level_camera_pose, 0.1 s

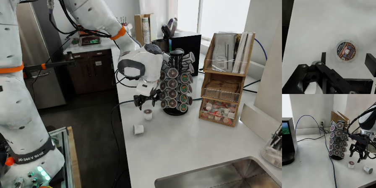R -11 474 708, -13 95 30, 93 1 36, 71. Camera 561, -4 49 87, 100 9 0
R497618427487595530593501536071

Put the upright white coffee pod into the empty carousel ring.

R498624429488595529593500537071
